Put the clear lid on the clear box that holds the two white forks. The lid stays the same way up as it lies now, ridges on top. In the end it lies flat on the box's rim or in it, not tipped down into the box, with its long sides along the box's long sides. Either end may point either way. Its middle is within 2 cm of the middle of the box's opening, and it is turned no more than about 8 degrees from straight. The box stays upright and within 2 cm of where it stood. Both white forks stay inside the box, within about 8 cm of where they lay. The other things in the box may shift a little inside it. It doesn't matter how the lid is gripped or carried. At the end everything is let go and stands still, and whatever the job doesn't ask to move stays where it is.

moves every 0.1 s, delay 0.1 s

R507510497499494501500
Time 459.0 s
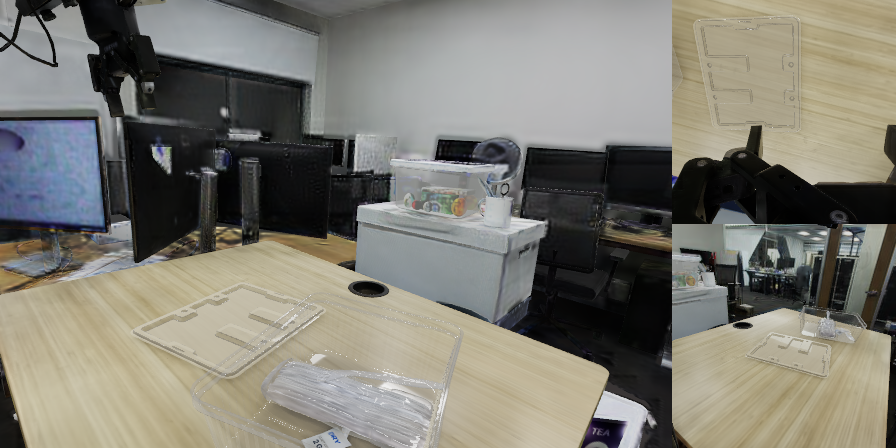C513 R416499412519598498417517553088e348431306

R514520495499489501500
R522530492499482502500
R528537491499479502500
R524532492499481502500
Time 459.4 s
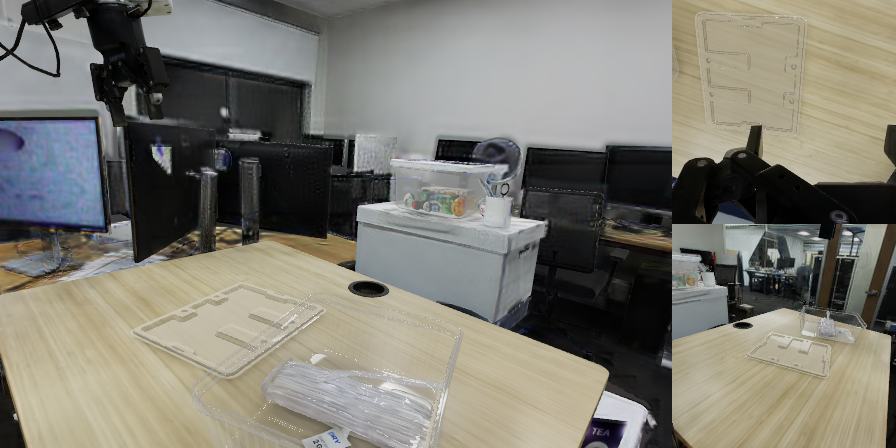C513 R419505410518598499411516543088e349431306

R523533493499480501500
R523533493499479501500
R520528494500481501500
R522530493499480501500
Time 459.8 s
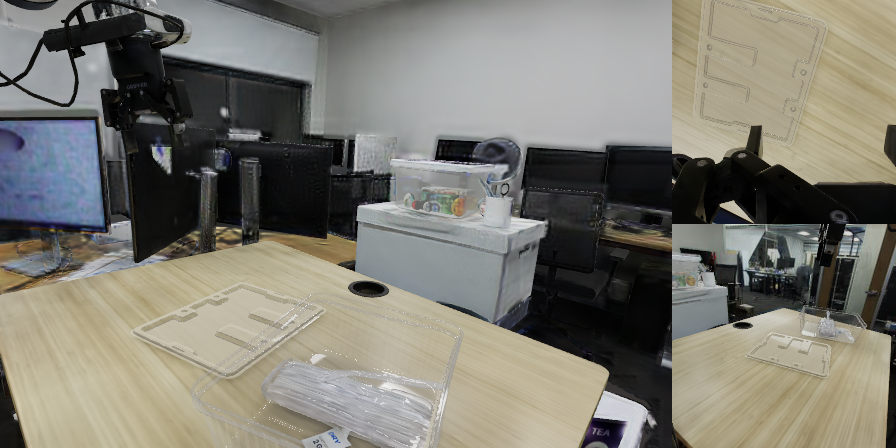C513 R427515407515599500404515526088e352431307

R524532493499478501500
R521527495500481501500
R523530494500480501500
R524533494499479501500
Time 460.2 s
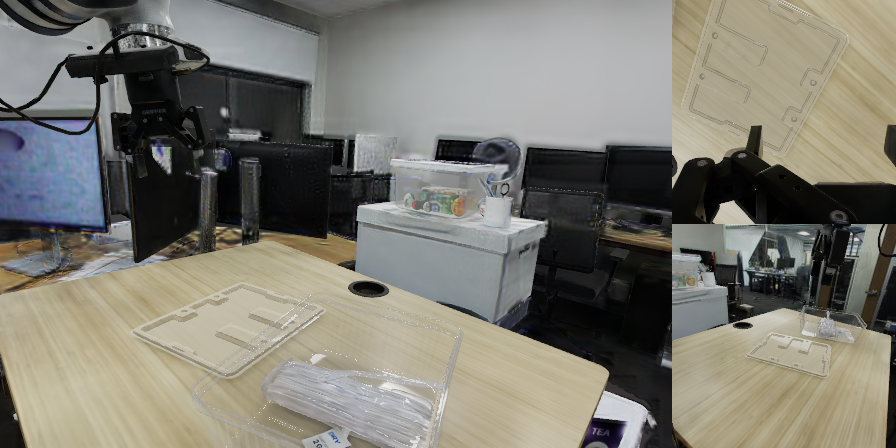C513 R433524404513599501401513507088e355430309

R520529496500481501500
R521532496499480501500
R522534496499479501500
R519529497500481501500
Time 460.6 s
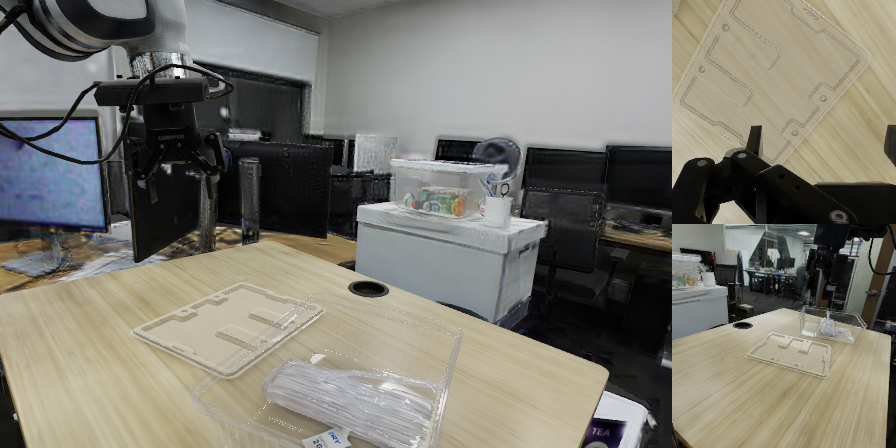C513 R439534402511599502401511488088e359430313

R519533497500480502500
R520535497500479502500
R516531499501482502500
R517534499501481502500
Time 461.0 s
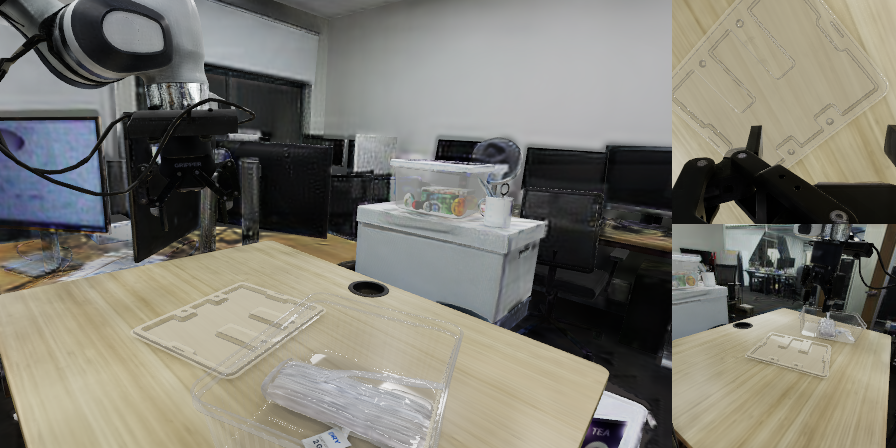C513 R445544399510600501406509468088e364431317

R517537499500479503500
R515532500500482502500
R516535500500481502500
R516538501501480502500
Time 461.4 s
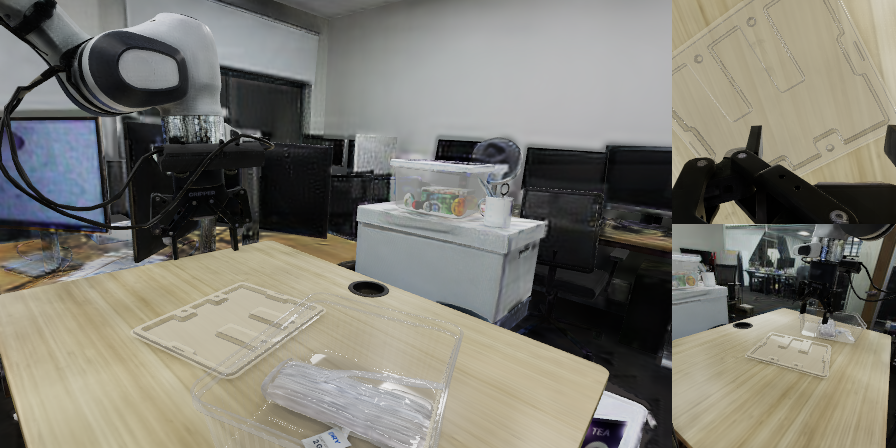C513 R449554397507600501413506451088e370432323

R515533501501482502500
R515536501500481502500
R516539501500480502500
R515533502501482502500
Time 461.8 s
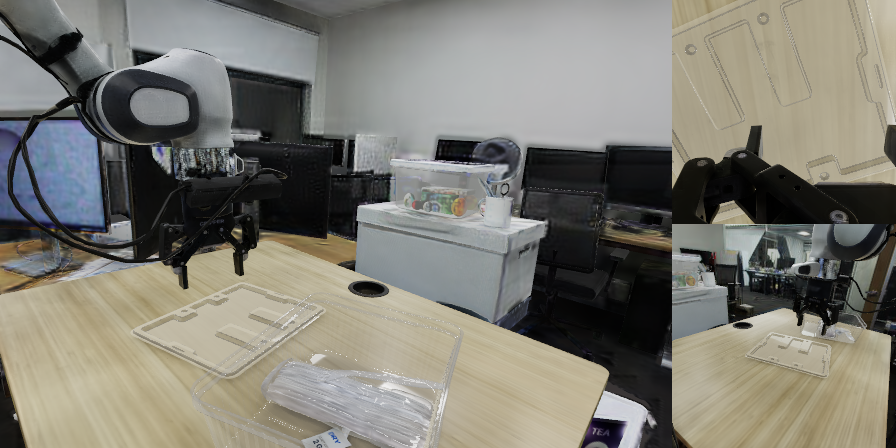C513 R451566396504600501424504435088e375434330

R516532502501484501500
R516528503501485501500
R514525504501486501500
R513521505501488501500
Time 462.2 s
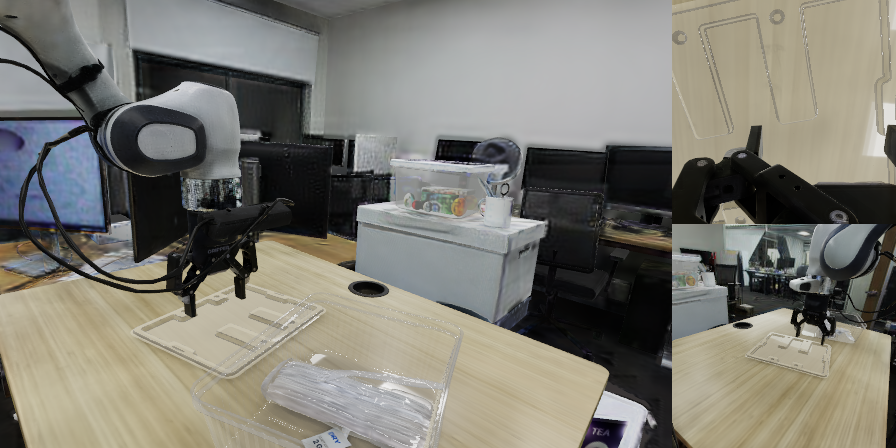C513 R453576394502600500436501423088e380437335

R511517506501490501500
R510514507501492500500
R509511507502494500500
R509509507502494500500
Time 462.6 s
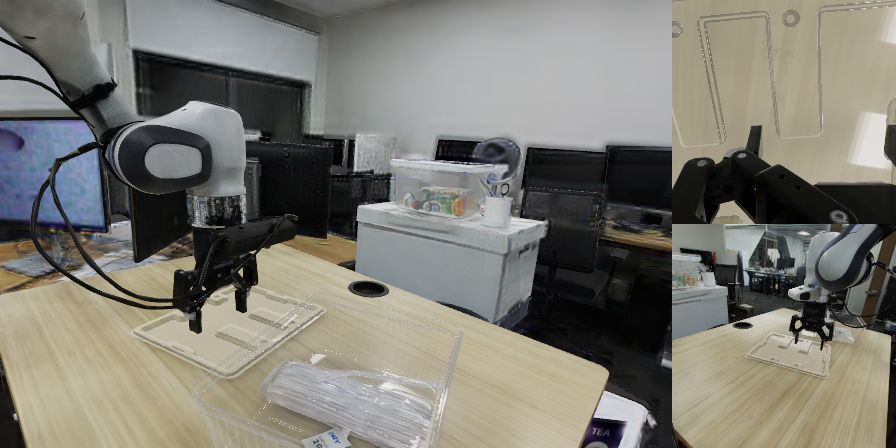C513 R454582394501600499444500417088e383439339

R509509506502495501500
R509509506502495501500
R509508506502495500500
R508505506502497500500
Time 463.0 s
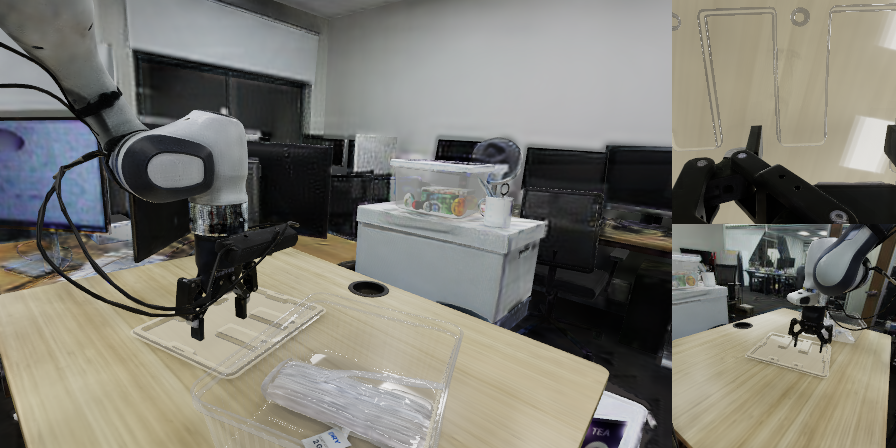C513 R455585394500600499448499415088e385441341

R507502507
R507500507
R507499506
R507499506
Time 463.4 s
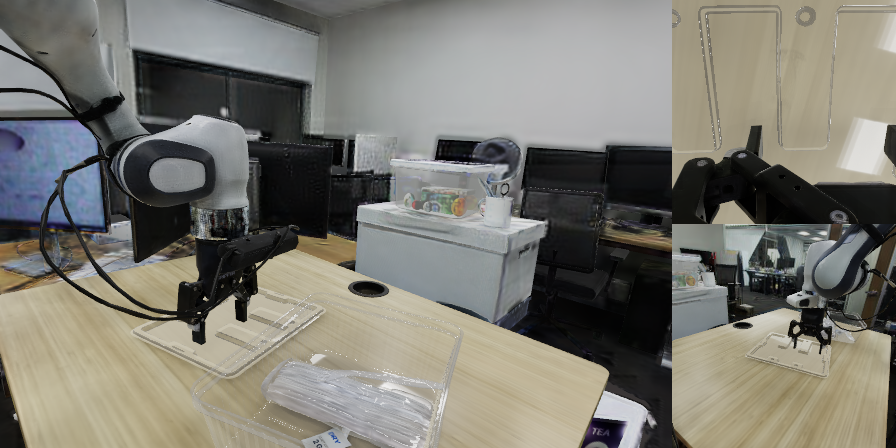C513 R455586394500600499449499414088e386441342

R506499504
R504500503
R502501502
hold
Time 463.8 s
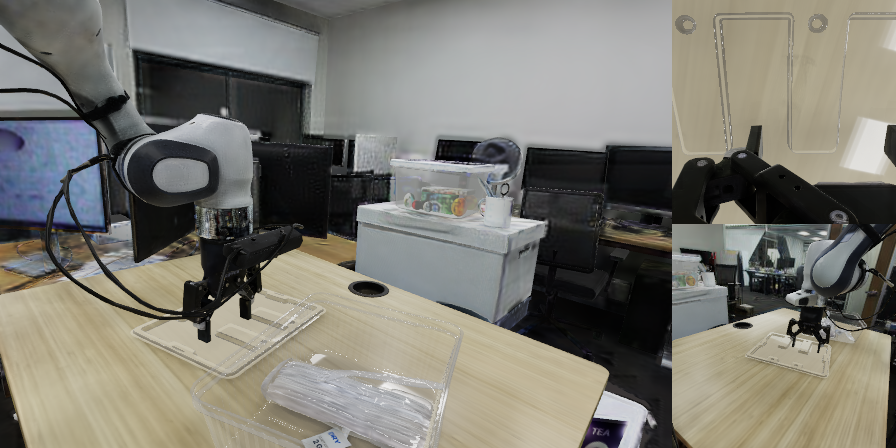C513 R457585395501600500449501414088e387442342

hold
hold
hold
hold
R500499499500500500460
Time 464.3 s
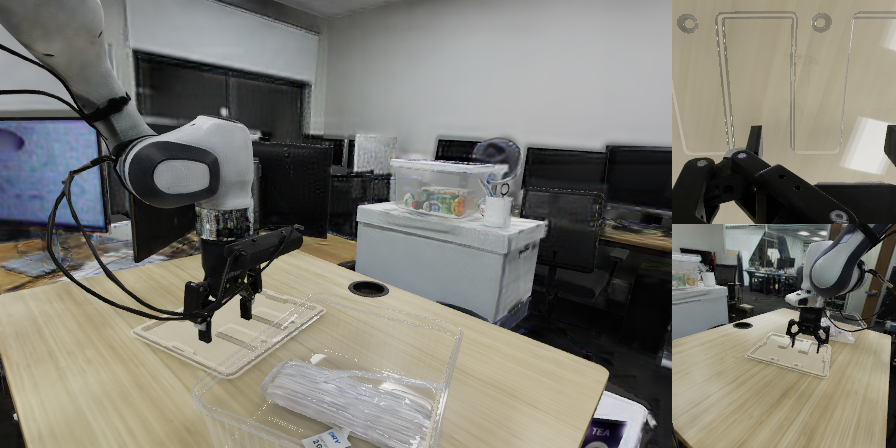C513 R457586395500600500450501414088e387442342

R500499499500500500460
R500499499500500500460
R500499499500500500460
R500499499500500500460
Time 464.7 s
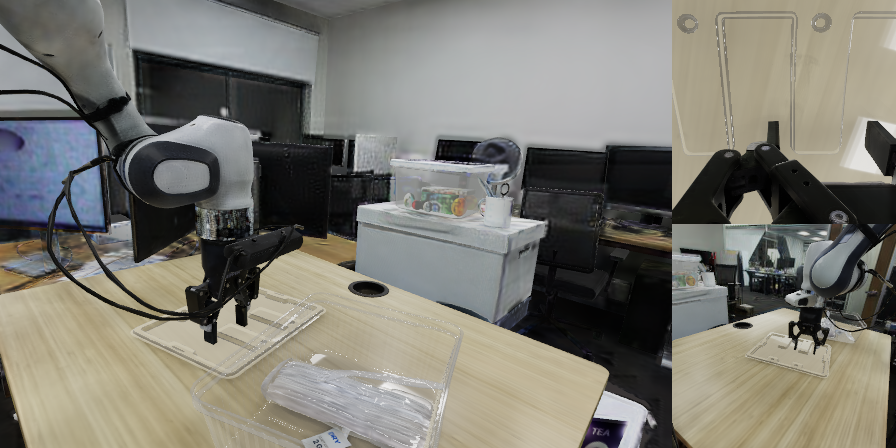C513 R457586395500600501450501414061e387442342

R499500499500500500460
R498502498499499500460
R497503498499499501463
R497503498499499501467
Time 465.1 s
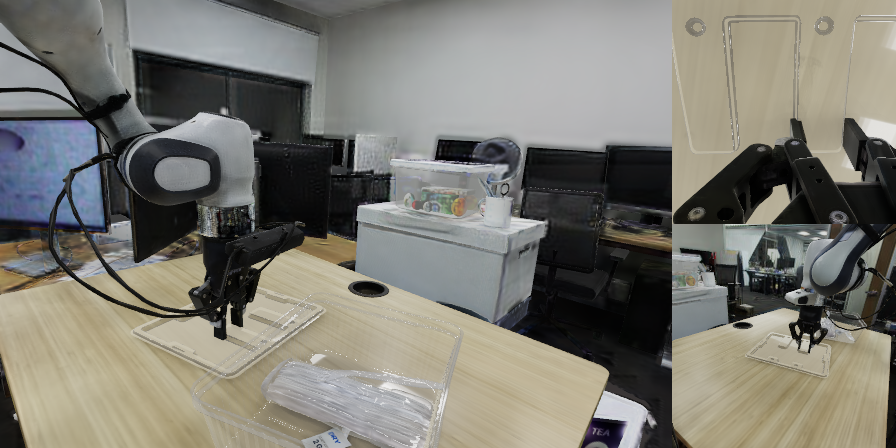C513 R457585396501600501450501414034e387442342

R497503498499500501467
R497503498499500501467
R497503498
R497503498
R497503498
R497503498
R497492498
R497480498
R497457498
R498435498
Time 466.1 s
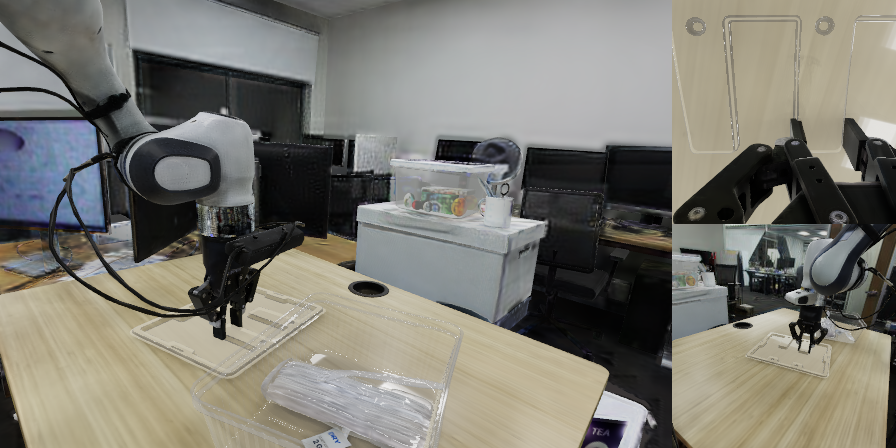C513 R457584396500600501450501414033e386441341

R501416499
R502428498
R502427495
R506428488499502497490
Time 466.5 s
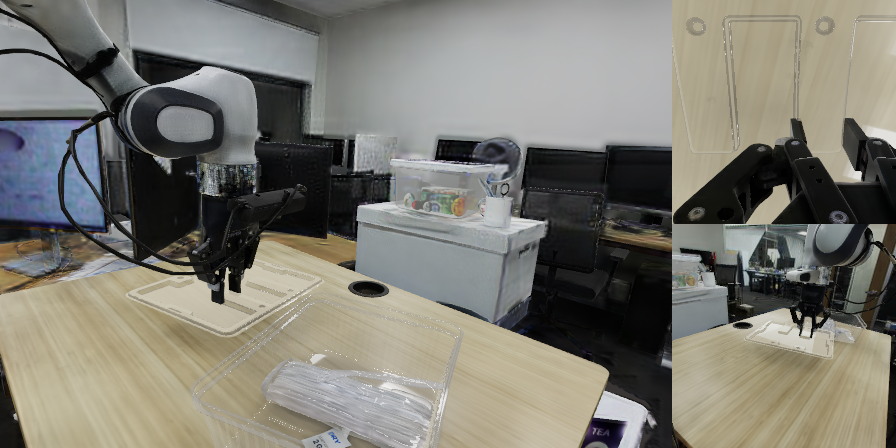C513 R456567397498600501451500413033e380437334

R511423483499502497490
R520433473499502497490
R526445465499503497490
R529459459498502498490
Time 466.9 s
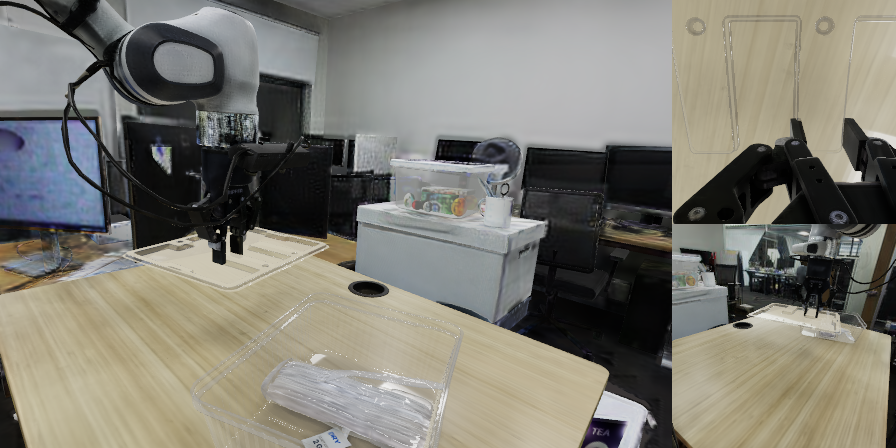C513 R459550394499600502451501413033e374433326

R531474457
R533483457
R533488457
R525490468
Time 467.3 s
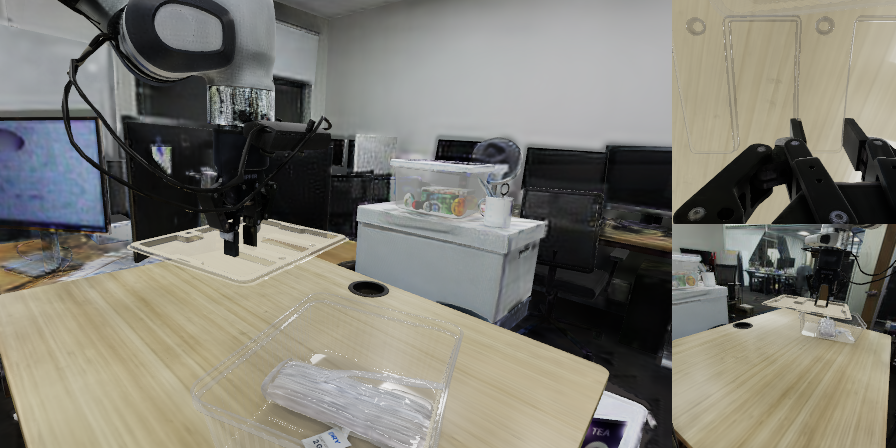C513 R467544382499600502450501413034e373432322

R526491468
R529492468
R533493463
R528493470
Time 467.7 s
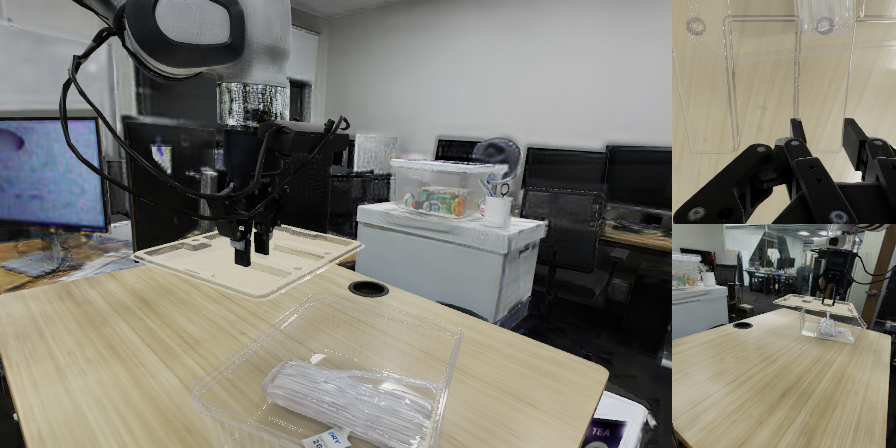C513 R473544373499600502450501413034e375433321

R529493468
R531493468
R534493464
R528492471
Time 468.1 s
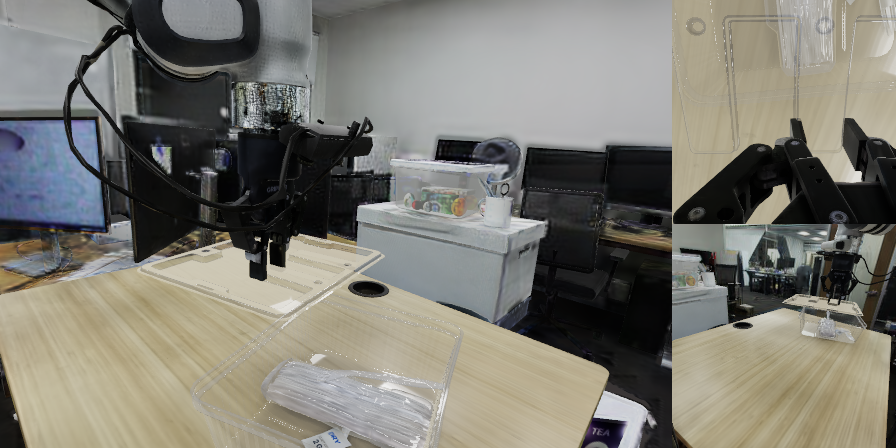C513 R480545363500600501451501413034e377433321

R529493470499500499490
R529493471
R530493470
R527493473
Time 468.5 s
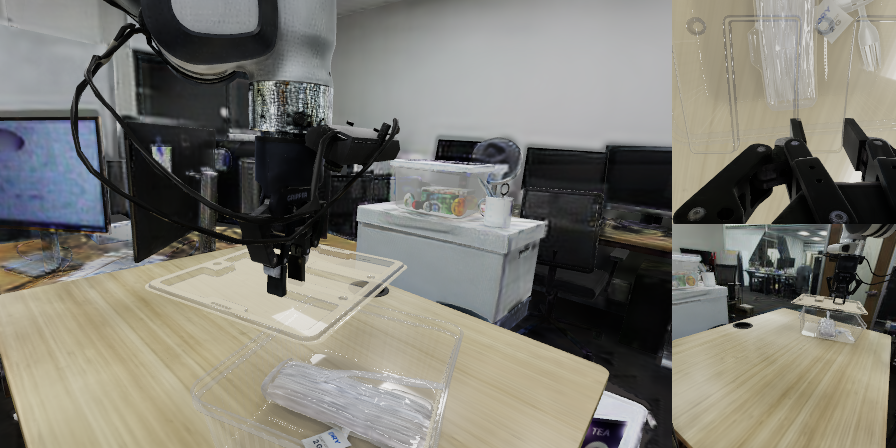C513 R487545354500600500452500413034e380434321

R524492477
R521492482
R518491486
R515491488
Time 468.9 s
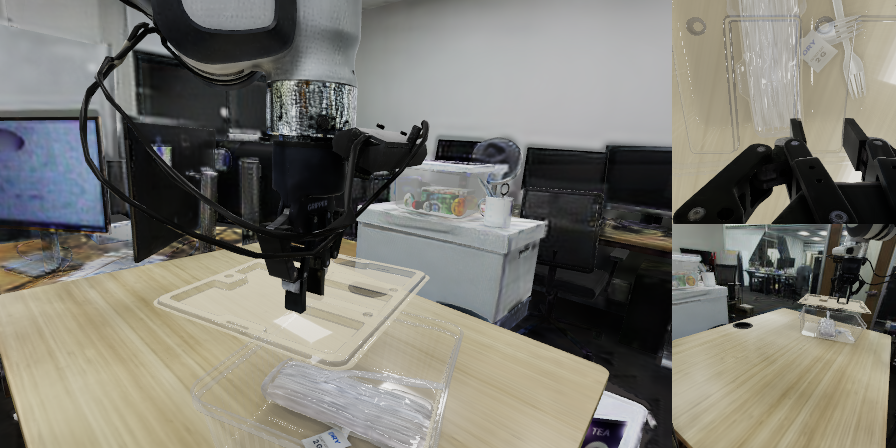C513 R493546346501600500452500412034e384435322

R513491490
R512491491
R512491492
R511491491
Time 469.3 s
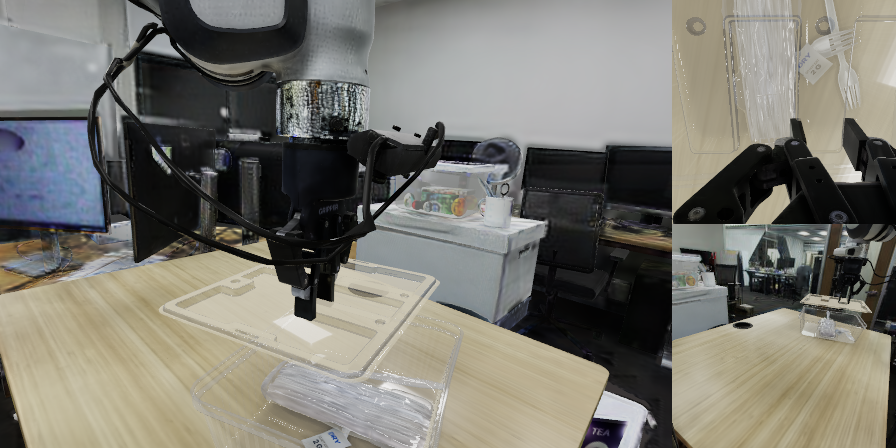C513 R495546343501600500452500412034e385436322

R511491491
R509491493
R508490496
R506490498
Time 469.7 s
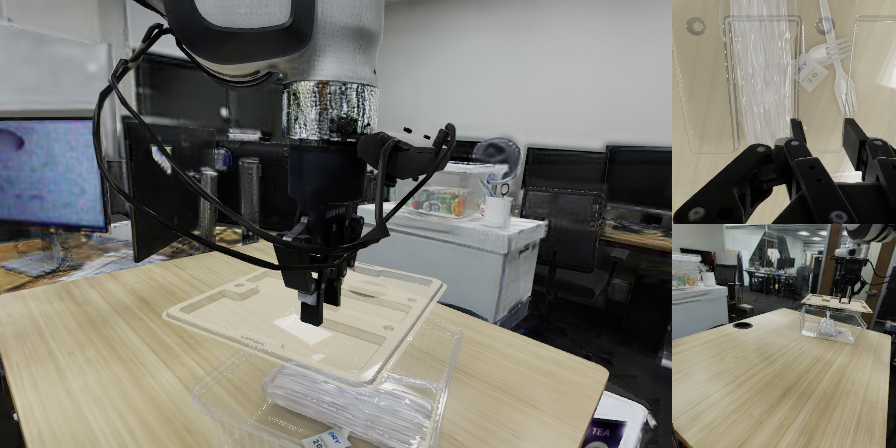C513 R497547341501600500452500412034e387436323

R505490499
R505490499
R504490499
R504491498
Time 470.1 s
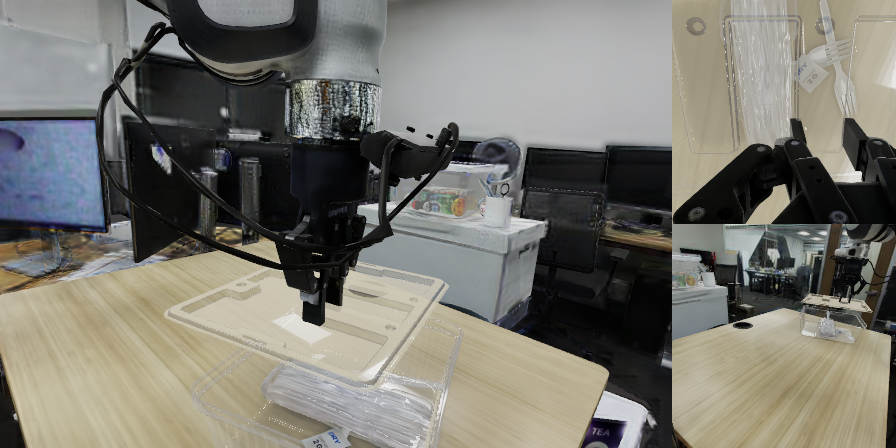C513 R498546341501600500452500412034e387436323

R503494498
R501497499
hold
hold
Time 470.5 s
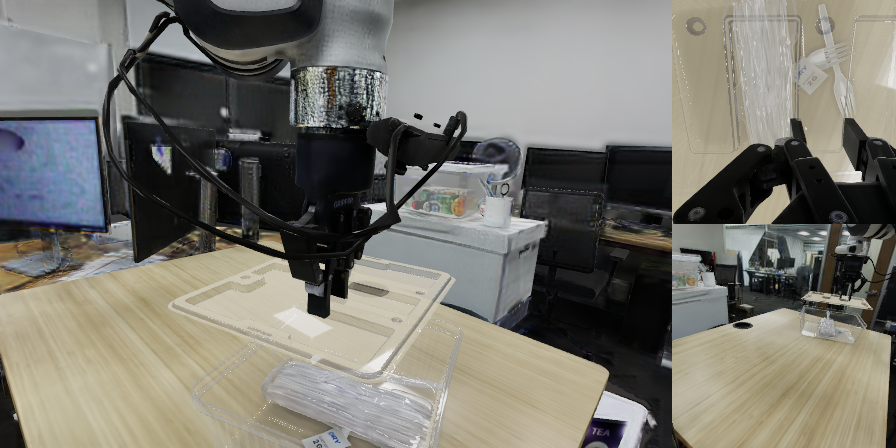C513 R499544341501600500451501413034e387436323

hold
R508513498
R515524497
R519529495
R520532496
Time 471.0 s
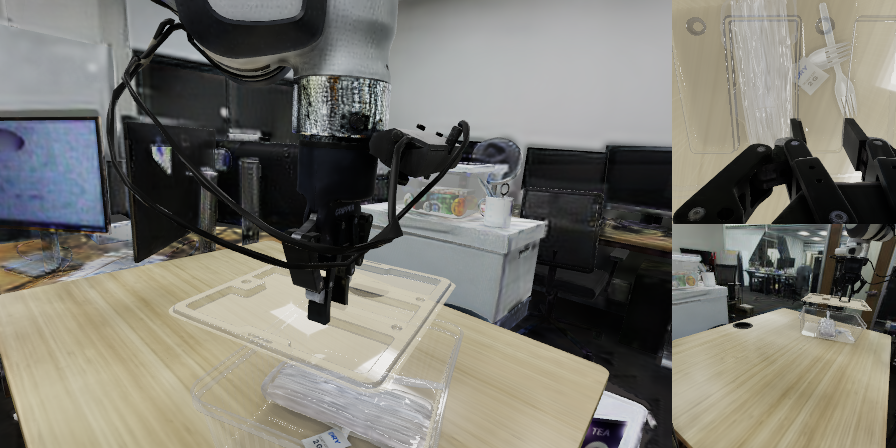C513 R499547340499600501451500413034e389437324

R518531497
R515527499
R513522500
R511517501
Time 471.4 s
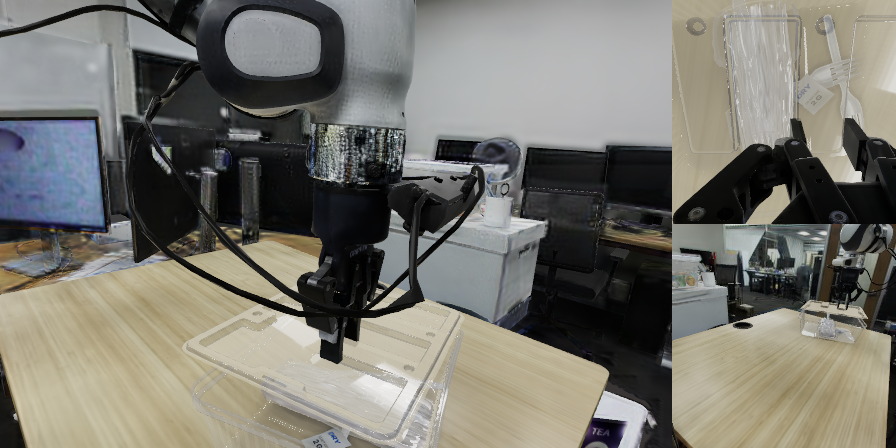C513 R503556339499600500450499413034e395441327

R510513502
R508508502
R507507502
R506507502
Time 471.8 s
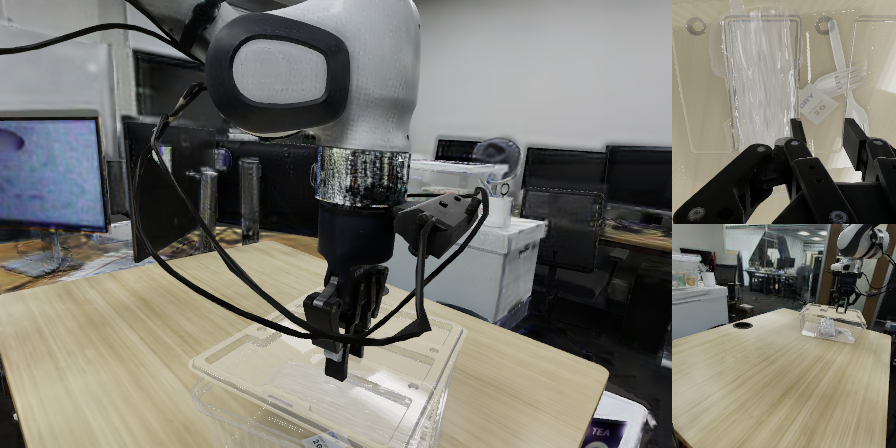C513 R504560338498600500450499413034e397442328

R505509502
R505510502
R505508502
R504506502
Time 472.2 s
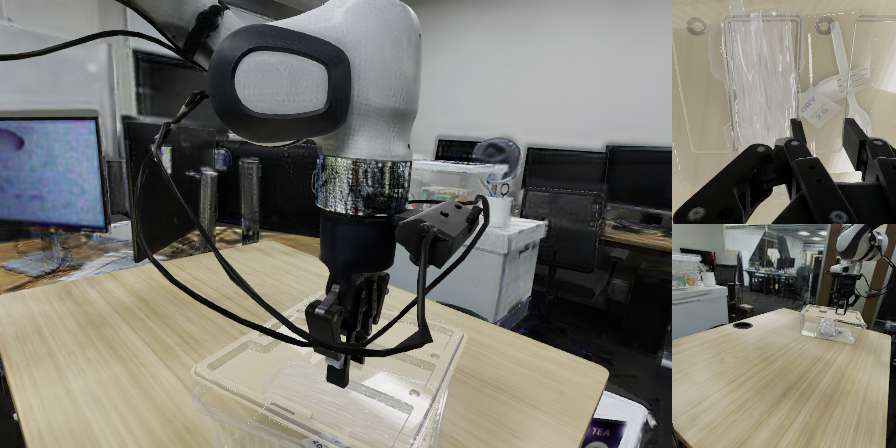C513 R504562338499600500450499413034e398443328

R504503502
R503503502
R503503502
R503503502
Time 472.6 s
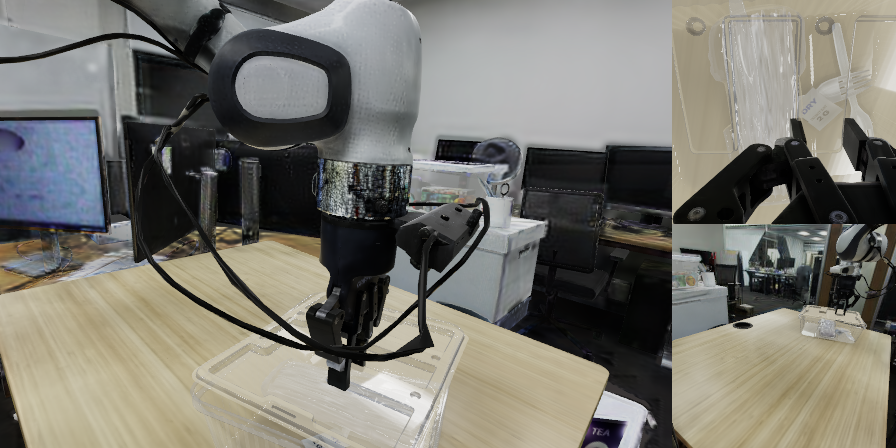C513 R505562339499600500450499413034e399443329

R502502501
hold
hold
hold
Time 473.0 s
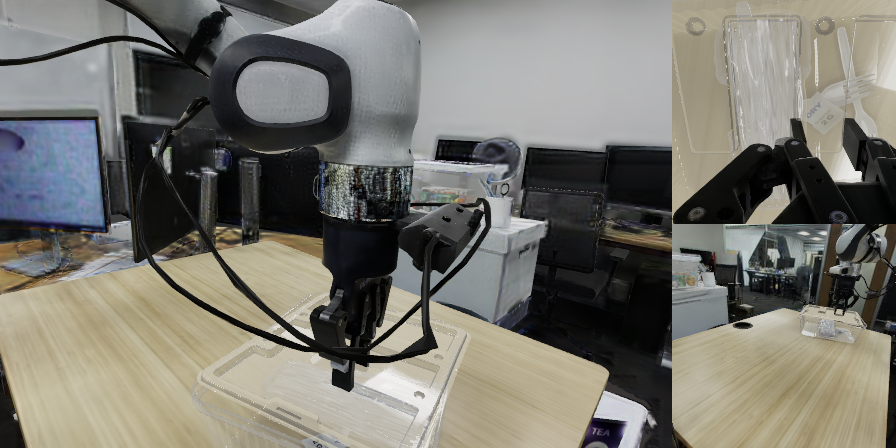C513 R506563339500600500451500413034e399443329

R498501500
R498501500
R498501500
R497500500
R497500500
R498500500
R498500500
R498499500
R498499500
R498499500
R498499500
R498499500
R498499500
hold
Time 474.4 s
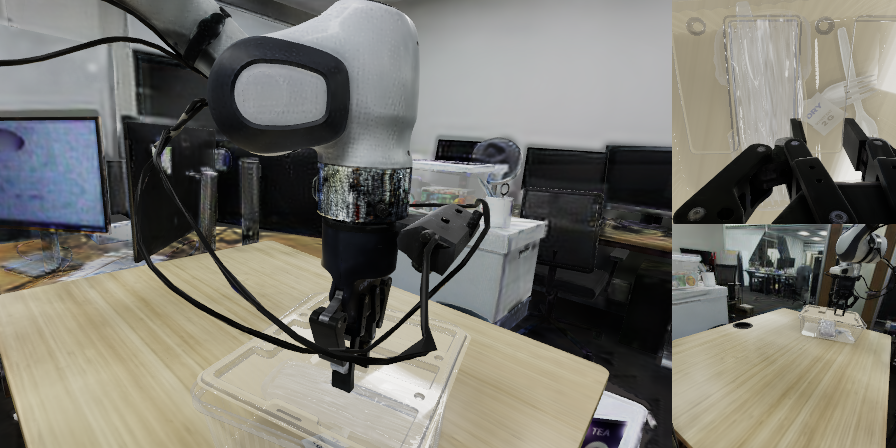C513 R506563339501600500451501413034e399443328

R499499500500500500515
R500499500500500500515
R500500500500500500515
R500499500500500500514
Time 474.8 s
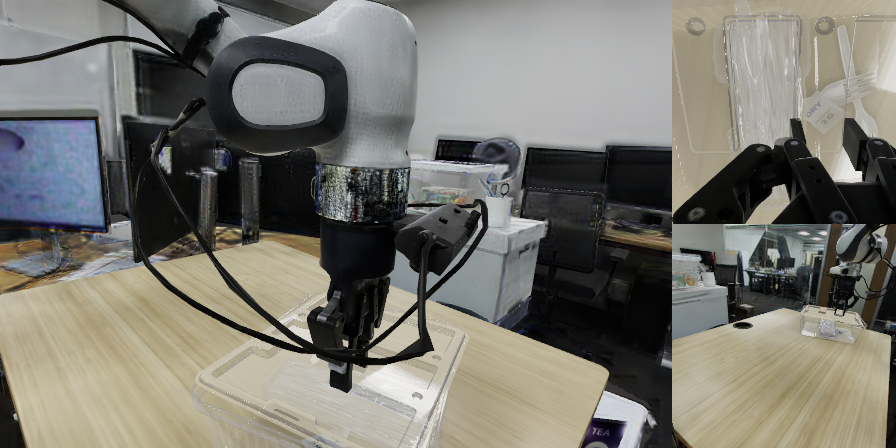C513 R505563339501600500451501413038e399443328

R501499500500500500506
R502498500
R502498500
R502498500
R502498500
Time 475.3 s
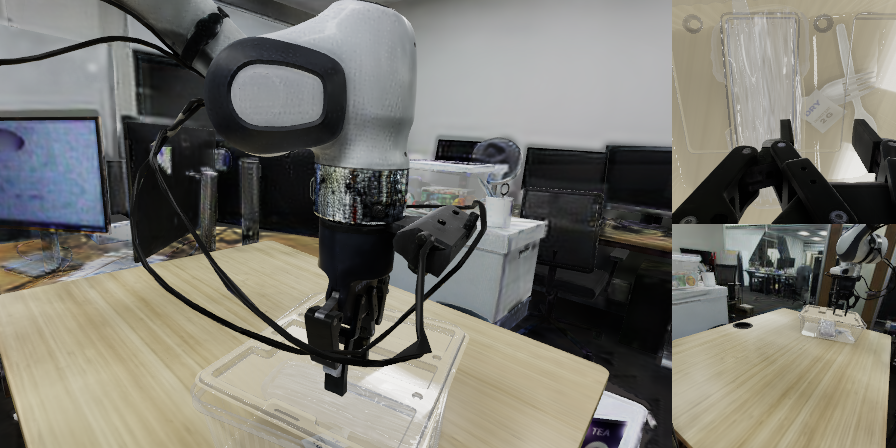C513 R505563339500600501451501413049e399443328

R502499500
hold
hold
R502489500500500500513
R502478500500500500513
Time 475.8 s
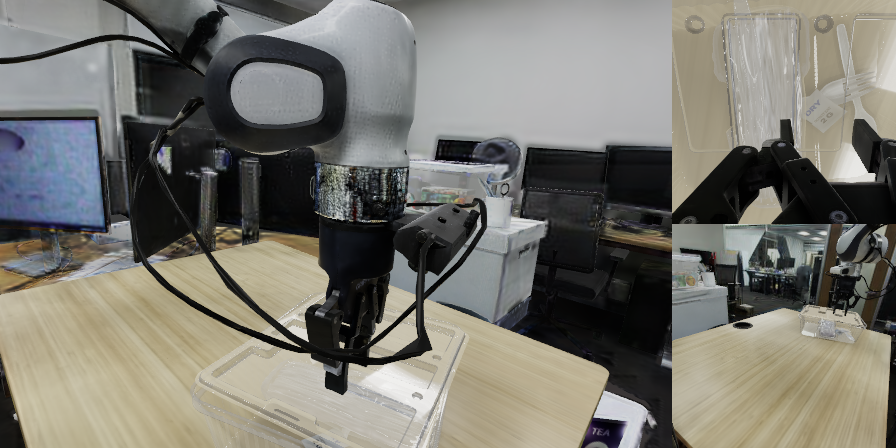C513 R505563339501600501451501413050e398443328

R501457500500500500527
R500440499499500501518
R499428496499500501526
R499423495498501501517
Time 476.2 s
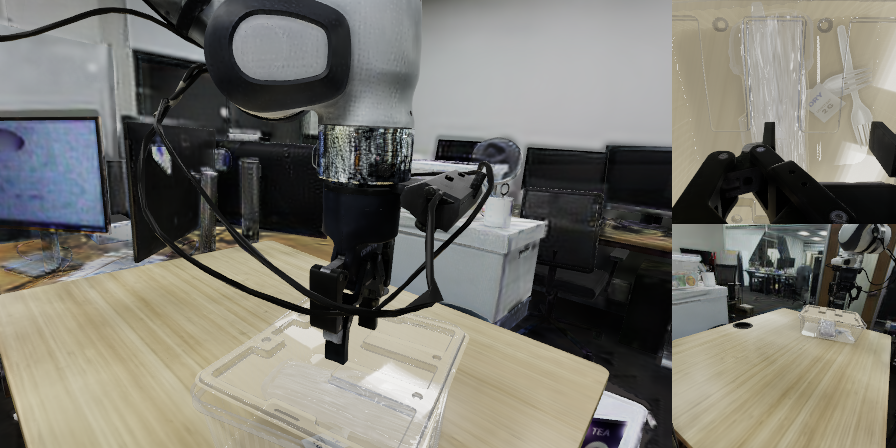C513 R506552340501600502452503412075e395441326

R498446494498501501508
R498470494497502501500
R499492494497502502500
R500504494496502502500
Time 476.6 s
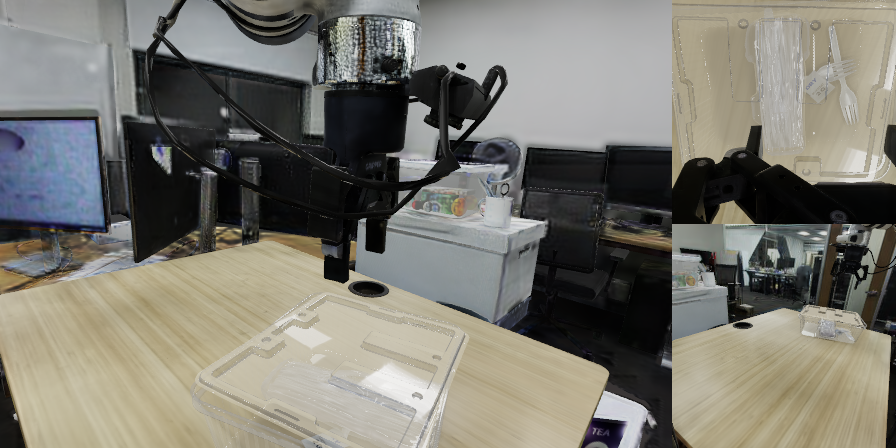C513 R505534340502600504453504412088e389437322

R501506494496502502500
R501505495496502502500
R502504496497502501500
R503502498
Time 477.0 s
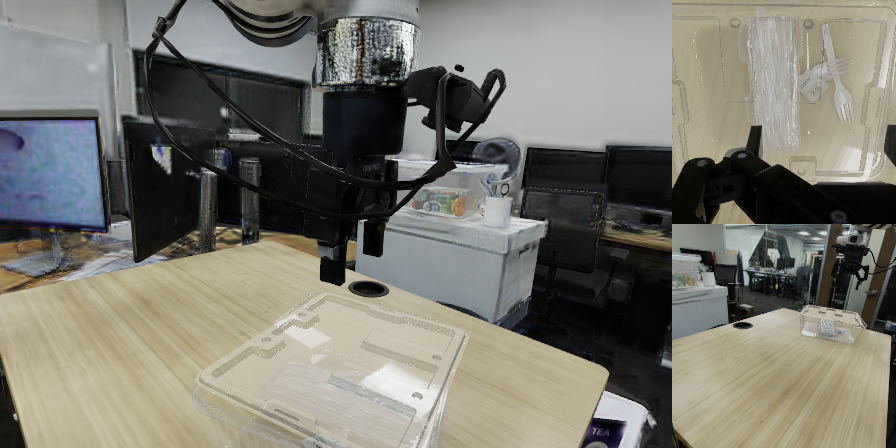C513 R505535339501600502452502412088e389437323

R503500500
R502499500
R501498500
hold
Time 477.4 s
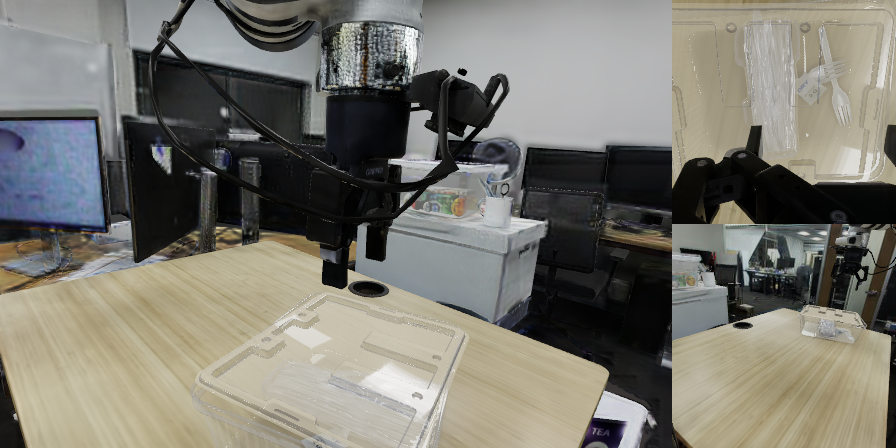C513 R505536339501600500451500413088e390438323

hold
hold
hold
hold
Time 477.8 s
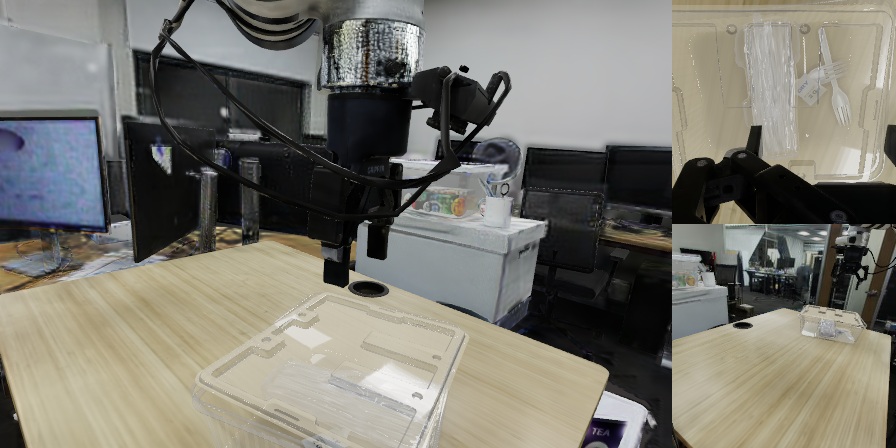C513 R506535339501600500451500413088e390438323

hold
hold
hold
hold
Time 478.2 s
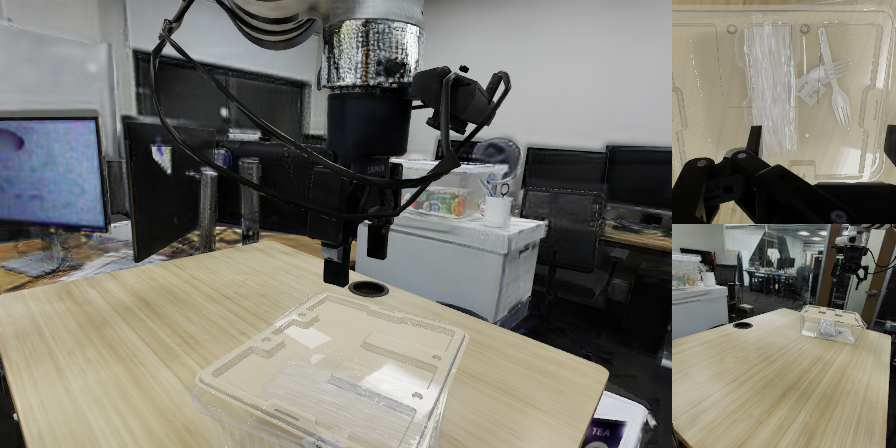C513 R506535339501600500451500413088e390438323

hold
hold
hold
hold
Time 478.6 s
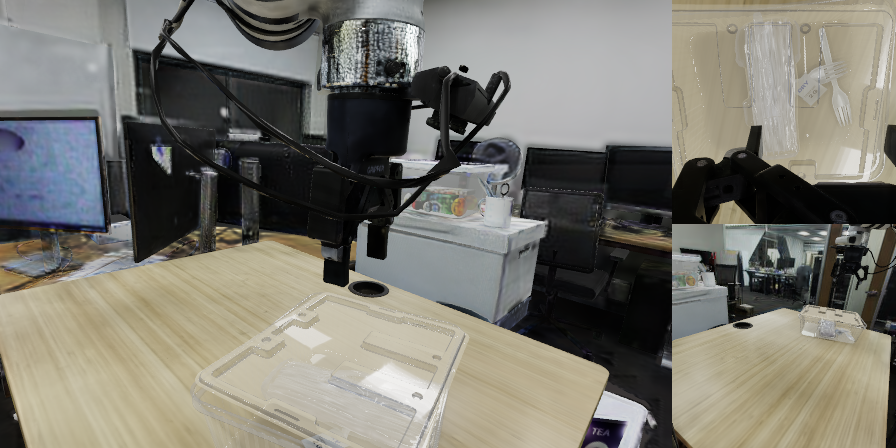C513 R506535339501600500451500413088e390438323

hold
hold
hold
hold
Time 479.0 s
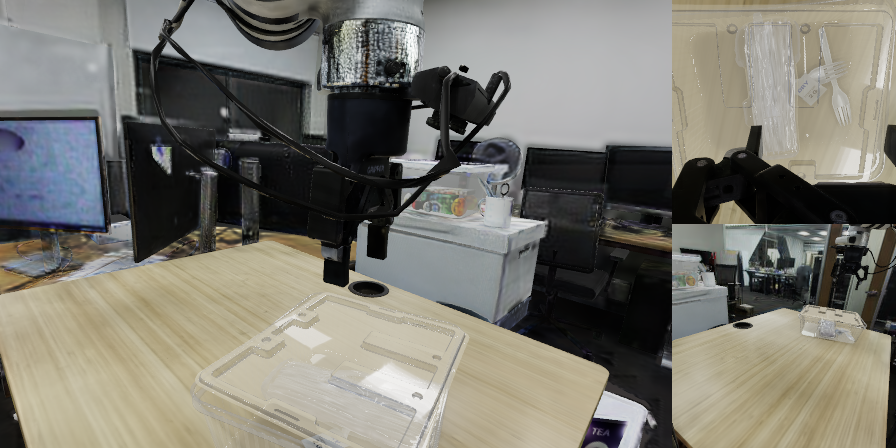C513 R506535339501600500451500413088e390438323

done
